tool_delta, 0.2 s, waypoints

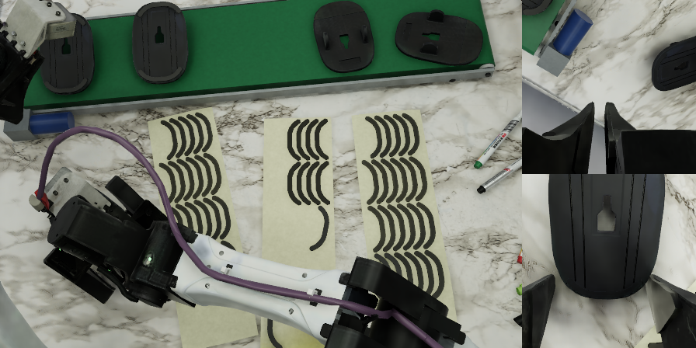R -284 833 245, -57 70 43, 60 -1 80, 87. L -391 695 395, 19 97 15, 67 -2 -74, 12. Camera 852, -9 92 38, 100 9 0

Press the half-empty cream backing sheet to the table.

R499504490499500500501 L501501498500501500501
